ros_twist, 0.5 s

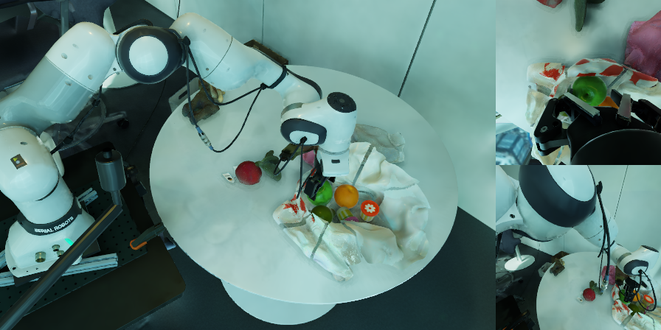R 687 -175 61, 2 0 -100, 95 31 1, 89. Camera 172 -672 999, 30 56 -77, 88 -47 0

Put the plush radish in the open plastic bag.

twist: {linear: {x: -0.066, y: 0.086, z: 0.072}, angular: {x: 0.01, y: 0.00, z: 0.72}}
gripper: {position: 0.088}
